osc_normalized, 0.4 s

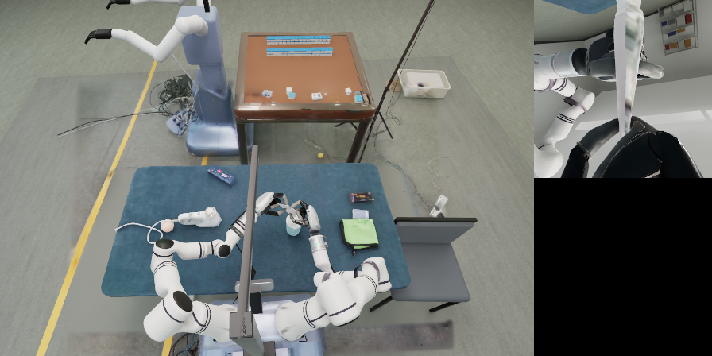R 425 -141 219, 34 93 15, 89 -37 28, 14, tips -14 99 112, -31 114 141, -28 70 86, -43 79 73, -62 80 69. L 411 -122 274, -29 -96 1, 92 -28 27, 5, tips 14 99 106, 42 106 137, 33 79 77, 44 85 63, 57 82 49. Camera -139 -34 1310, 56 -1 -83, -4 -100 -1

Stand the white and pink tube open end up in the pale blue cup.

[-0.004, 0.001, 0.001, -0.001, 0.000, -0.001, 0.99, 0.000, 0.000, 0.000, 0.000, 0.000, 0.000, 0.000, 0.000, 0.000, 0.000, 0.000, 0.000, 0.000, 0.000, 0.000, 0.000, 0.000, -0.006, 0.000, 0.000, 0.000, 0.17, 0.012, -0.010, 0.030, 0.003, 0.028, 0.015, 0.000, 0.000, 0.000, 0.000, 0.000, 0.000, 0.000, 0.000, 0.000]
